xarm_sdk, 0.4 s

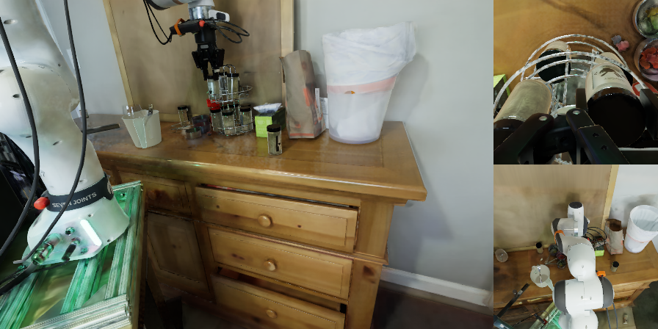R 404 362 225, -2 -1 -100, -57 82 0, 44. Camera 228 -595 325, 25 86 -44, 94 -32 -10
arm.set_servo_cartesian([403.7, 361.6, 225.4, 179.8, -1.2, -145.3])
arm.set_gripper_position(428)

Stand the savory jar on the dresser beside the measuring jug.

arm.set_servo_cartesian([403.9, 364.4, 234.9, 179.8, -0.3, -145.3])
arm.set_gripper_position(288)
